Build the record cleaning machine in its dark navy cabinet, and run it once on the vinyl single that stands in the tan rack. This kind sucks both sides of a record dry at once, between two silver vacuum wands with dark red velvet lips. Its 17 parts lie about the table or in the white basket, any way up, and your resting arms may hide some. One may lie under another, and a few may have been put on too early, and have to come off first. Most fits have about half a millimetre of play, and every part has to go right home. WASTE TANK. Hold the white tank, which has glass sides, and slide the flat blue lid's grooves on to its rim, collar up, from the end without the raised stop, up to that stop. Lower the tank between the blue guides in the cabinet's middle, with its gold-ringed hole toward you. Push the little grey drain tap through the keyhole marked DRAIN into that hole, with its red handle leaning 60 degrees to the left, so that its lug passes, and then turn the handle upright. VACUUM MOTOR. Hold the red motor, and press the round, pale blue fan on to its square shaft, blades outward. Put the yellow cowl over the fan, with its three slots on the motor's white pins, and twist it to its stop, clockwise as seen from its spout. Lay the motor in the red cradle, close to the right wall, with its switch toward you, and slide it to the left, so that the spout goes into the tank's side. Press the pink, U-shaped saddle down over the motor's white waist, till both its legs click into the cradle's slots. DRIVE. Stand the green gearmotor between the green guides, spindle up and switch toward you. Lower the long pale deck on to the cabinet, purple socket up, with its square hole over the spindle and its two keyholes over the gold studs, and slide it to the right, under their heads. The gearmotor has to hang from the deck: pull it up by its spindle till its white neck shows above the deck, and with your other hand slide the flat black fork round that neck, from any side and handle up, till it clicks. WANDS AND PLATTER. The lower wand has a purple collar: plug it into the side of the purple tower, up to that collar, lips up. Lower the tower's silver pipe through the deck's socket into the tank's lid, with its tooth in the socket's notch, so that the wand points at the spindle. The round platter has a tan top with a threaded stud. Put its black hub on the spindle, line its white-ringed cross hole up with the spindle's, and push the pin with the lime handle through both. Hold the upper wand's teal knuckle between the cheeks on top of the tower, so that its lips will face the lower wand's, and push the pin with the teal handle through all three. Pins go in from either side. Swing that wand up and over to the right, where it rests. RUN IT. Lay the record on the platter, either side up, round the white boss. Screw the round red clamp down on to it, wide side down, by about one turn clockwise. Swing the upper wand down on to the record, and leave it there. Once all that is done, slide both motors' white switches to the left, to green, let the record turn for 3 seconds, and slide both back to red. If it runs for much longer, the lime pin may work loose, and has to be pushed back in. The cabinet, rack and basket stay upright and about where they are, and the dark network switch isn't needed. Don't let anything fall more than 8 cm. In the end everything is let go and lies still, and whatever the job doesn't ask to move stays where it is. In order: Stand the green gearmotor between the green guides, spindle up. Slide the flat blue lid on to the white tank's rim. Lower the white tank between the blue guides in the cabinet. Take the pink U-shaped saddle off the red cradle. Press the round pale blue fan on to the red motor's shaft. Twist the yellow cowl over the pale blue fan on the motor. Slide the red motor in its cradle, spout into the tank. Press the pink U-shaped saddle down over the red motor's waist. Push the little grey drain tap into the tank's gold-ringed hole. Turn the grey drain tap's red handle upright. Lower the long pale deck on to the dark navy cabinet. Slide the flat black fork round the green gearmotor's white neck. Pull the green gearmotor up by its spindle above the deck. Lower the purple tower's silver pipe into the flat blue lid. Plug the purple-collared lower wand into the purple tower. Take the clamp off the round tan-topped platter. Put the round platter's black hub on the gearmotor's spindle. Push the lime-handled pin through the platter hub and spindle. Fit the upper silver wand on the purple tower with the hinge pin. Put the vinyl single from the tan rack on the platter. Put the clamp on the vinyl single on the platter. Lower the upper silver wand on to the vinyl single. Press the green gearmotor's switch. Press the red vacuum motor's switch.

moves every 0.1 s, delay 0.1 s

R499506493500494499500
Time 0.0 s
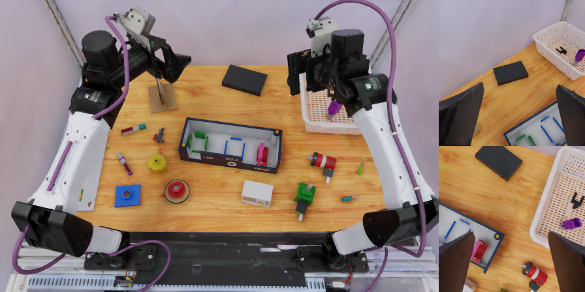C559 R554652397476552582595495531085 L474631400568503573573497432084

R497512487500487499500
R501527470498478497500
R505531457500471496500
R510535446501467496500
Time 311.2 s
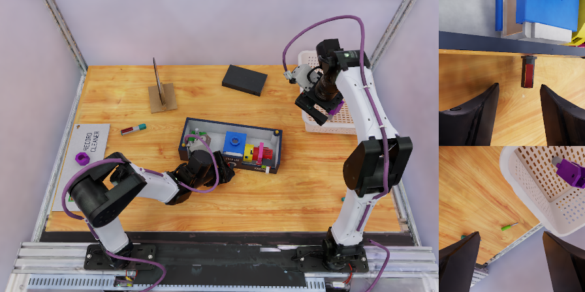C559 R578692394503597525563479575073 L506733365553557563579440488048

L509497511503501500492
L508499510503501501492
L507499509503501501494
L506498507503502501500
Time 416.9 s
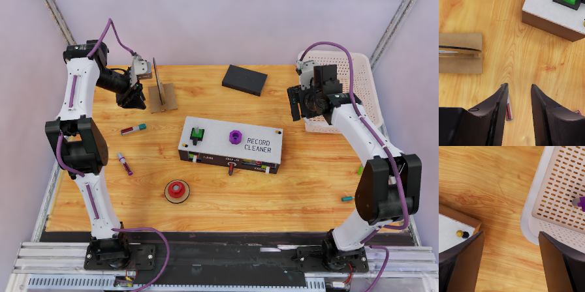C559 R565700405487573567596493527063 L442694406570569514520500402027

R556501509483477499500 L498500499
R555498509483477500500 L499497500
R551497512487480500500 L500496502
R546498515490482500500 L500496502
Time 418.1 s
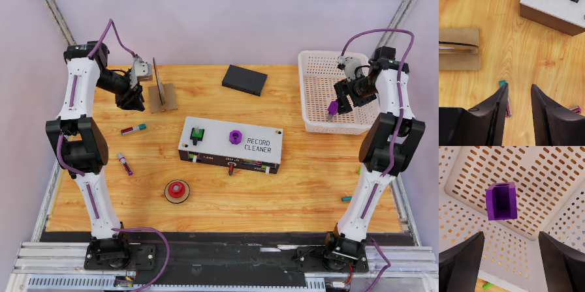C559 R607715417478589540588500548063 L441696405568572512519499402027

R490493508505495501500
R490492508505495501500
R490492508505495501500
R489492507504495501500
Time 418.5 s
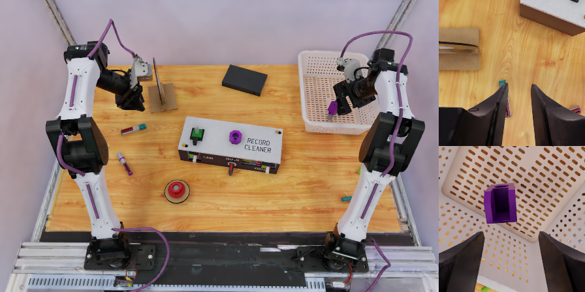C559 R607716418478589541588500548063 L441696405568572512519499402027

R490492507504496501500
R491493505503497501500
R493493504502498501500
R496494502
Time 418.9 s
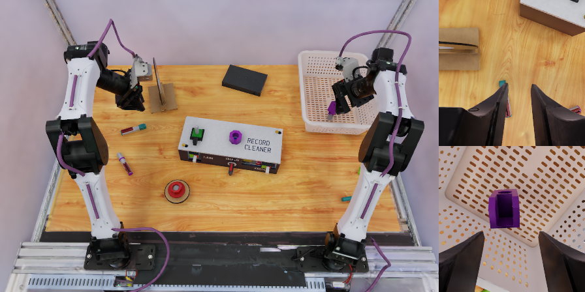C559 R605715419476588542586500550063 L441696405568572512519499402027

R499495501
R501495501
R502495501
R502495501
R501495500
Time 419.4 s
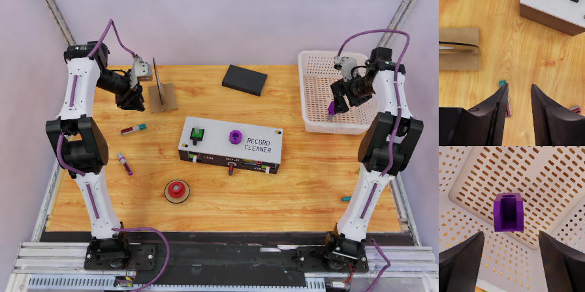C559 R604715419475587542586500552063 L441696405568572512519499402027

R501497499
R501499498
R501499498
R501499498
R501499498
R501500498
hold
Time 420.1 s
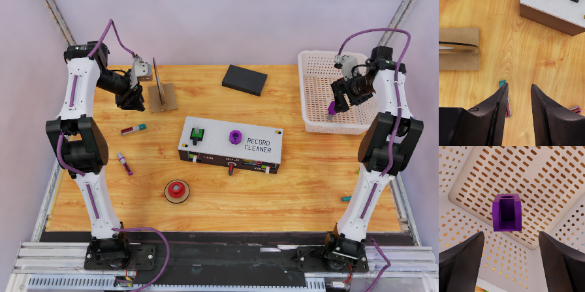C559 R604714420475587543586500552063 L441696405568572512519499402027

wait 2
R498503504501500499500
R495507508
R493513511502499499500
R491517514
R492520514
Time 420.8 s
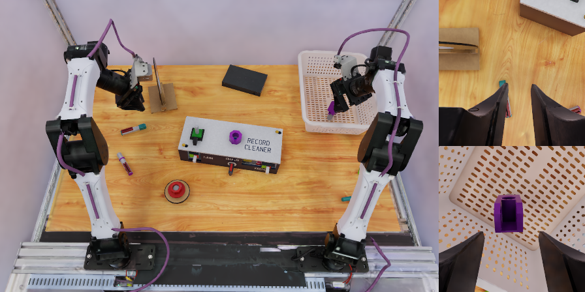C559 R603714420475587543585499552063 L441696405568572512519499402027

R493524512
R495528509
R496531507497501501500
R496534505496501501500
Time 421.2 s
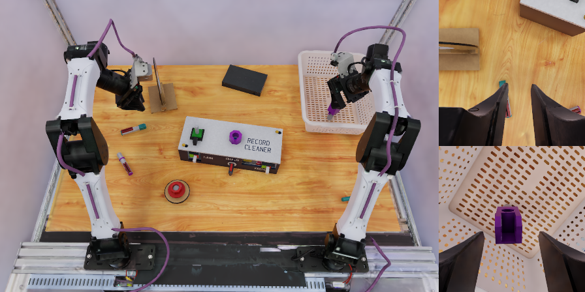C559 R602713423475585547584496554063 L441696405569572512519499402027

R495537504494501501500
R494539503494501501500
R494538502494501501500
R496534502495501501500
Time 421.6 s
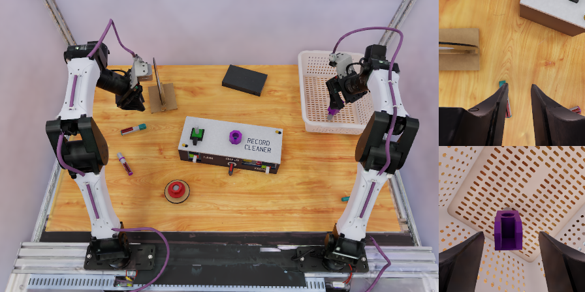C559 R601715424474585546584496554063 L441696405569572512519499402027

R497531501495501501500
R498531500495502501500
R498531500495502501500
R498531500495502501500
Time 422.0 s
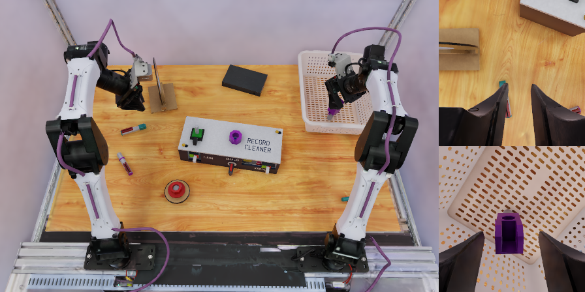C559 R601715425474585546584496554063 L441696405569572512519499402027

R498529499495501501500
R498521499496501500500
R499508500
R500497501
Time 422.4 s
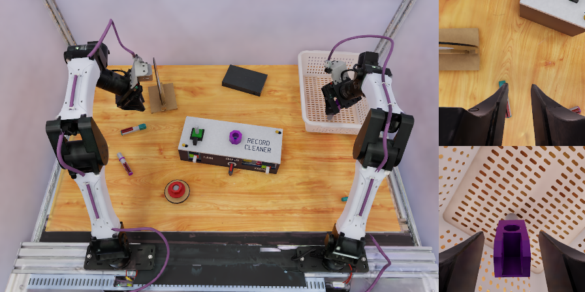C559 R600724424474587542585500553063 L441696405569572512519499402027

R501494501
R501494500
R501495499
R500495499
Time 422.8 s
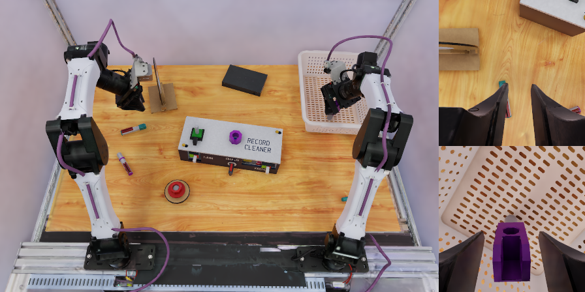C559 R600725425475587542585499553063 L441696405569572512519499402027

R500495499
R500495499
R500495500
R500495500
R501495500
R500495500
R500495500
R500495500
R500496500
R500497499
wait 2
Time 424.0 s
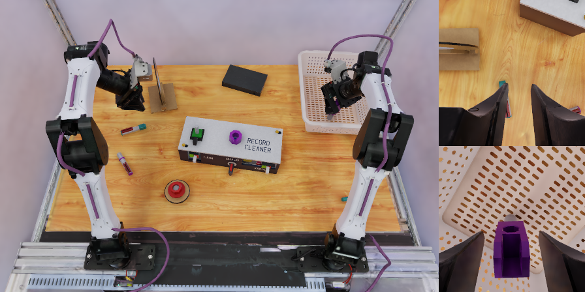C559 R600723425475587543585499553063 L441696405569572512519499402027

hold
R500502499499500500460
R500502499499500500460
R500502499499499500460
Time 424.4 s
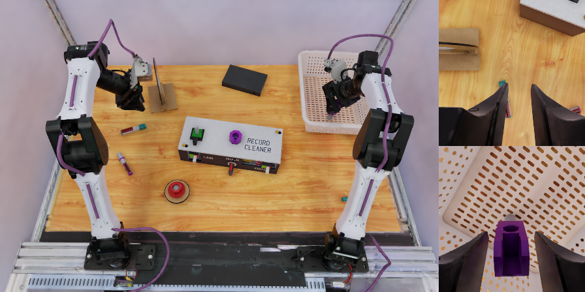C559 R600723425475587543585499553042 L441696405569572512519499402027

R500502499499499500471
R500501499499500500471
R500501499499500501471
hold
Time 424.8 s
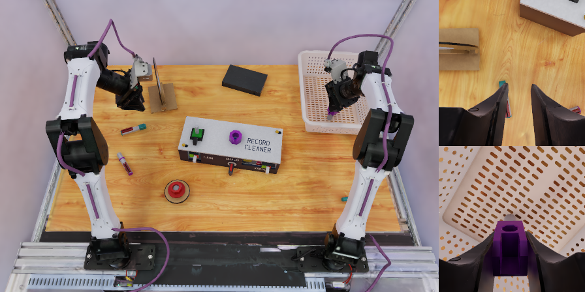C559 R600723425475587543585499553030 L441696405569572512519499402027

hold
hold
hold
hold
R501501502
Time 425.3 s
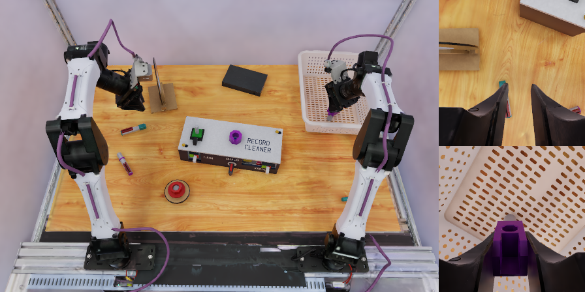C559 R600723424475587542585500553030 L441696405569572512519499402027

R501501503
R500501504
R500501505
R500501504
R500501504
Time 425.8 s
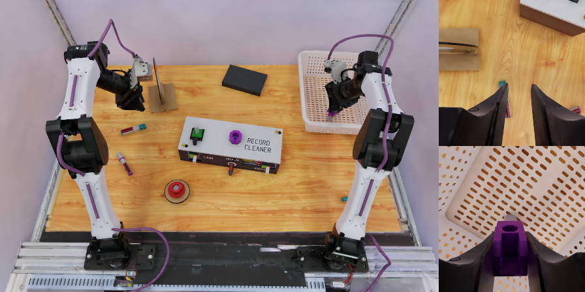C559 R600723424474587542585500553030 L441696405569572512519499402027

R499503503
R499503502
R500503502
R501502502
R501502502
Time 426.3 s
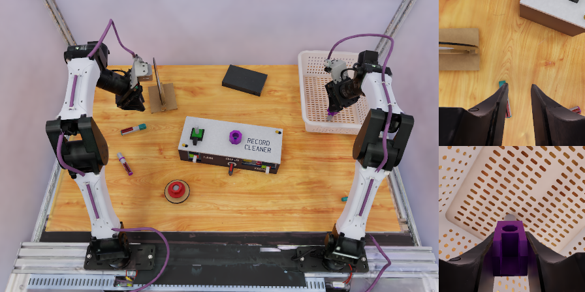C559 R599723424474587542585500553030 L441696405569572512519499402027

R500501502
hold
hold
hold
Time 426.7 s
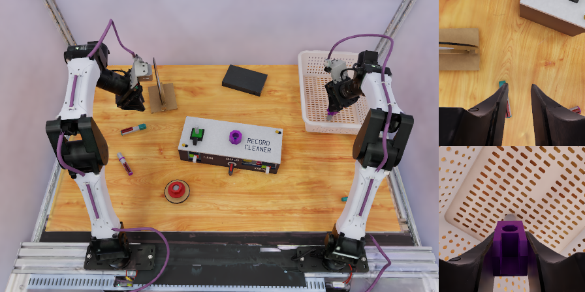C559 R600723425474587542585500553030 L441696405569572512519499402027

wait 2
R499496497499500500490
R499491494498500500490
R495479493498499500490
R492467491499498500490
R485459488500496500490
R478455485501494500490
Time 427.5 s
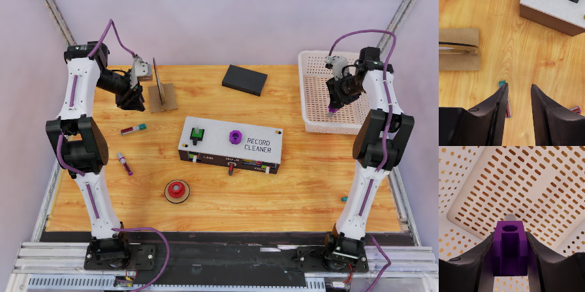C559 R600719425474586543585499553030 L441696405569572512519499402027

R471449481502492499490
R466438481505490499490
R465431481507490499490
R467430480508490499490
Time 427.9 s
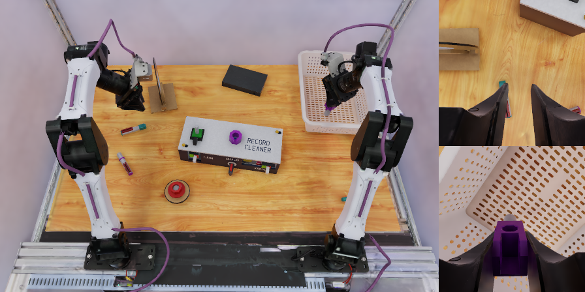C559 R593711423472587541582499557030 L441696405569572512519499402027

R467433477507490499490
R466437475506490499490
R458443472504488499490
R450447469503486499490
